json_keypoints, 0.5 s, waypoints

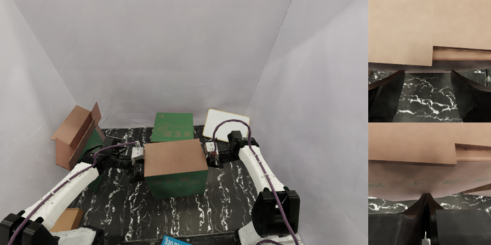R 296 -154 211, 0 89 -46, 98 9 17, 0. L 261 116 208, 13 -87 -48, -98 -18 5, 76. Camera -78 -56 867, 71 0 -71, 2 -100 1
{"right": {"points": [296.1, -260.2, 266.4, 286.6, -154.6, 209.5, 306.2, -152.9, 212.9]}, "left": {"points": [244.8, 220.3, 265.4, 213.5, 107.6, 210.3, 307.9, 124.8, 205.4]}}

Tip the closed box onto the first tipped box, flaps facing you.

{"right": {"points": [284.0, -249.4, 321.6, 291.8, -139.5, 273.0, 309.6, -138.0, 283.7]}, "left": {"points": [250.0, 211.6, 325.3, 233.3, 101.1, 260.1, 324.2, 111.4, 291.0]}}
